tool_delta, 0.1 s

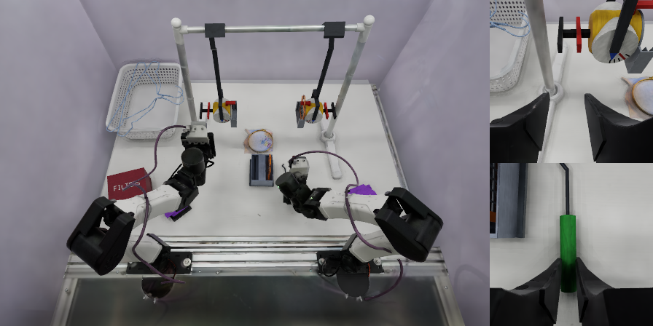R 161 933 421, -5 68 73, 100 1 6, 17. L -139 772 543, -1 8 100, 100 -1 1, 42. Camera 956, 0 87 50, 100 0 0

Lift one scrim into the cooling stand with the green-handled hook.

R502507507496506503483 L500500500500500500501
